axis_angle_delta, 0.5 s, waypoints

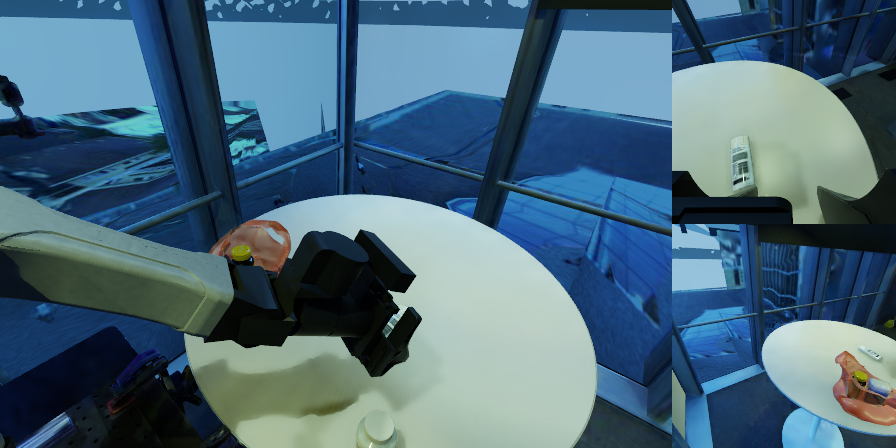R 457 -216 143, 81 -35 -48, -40 -92 -1, 67. Camera 151 -358 553, 65 54 -54, 65 -76 4

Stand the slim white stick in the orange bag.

position: 10.0 5.7 -1.4; rotation: 0.16 0.71 0.69 23.9; gripper: 6.7
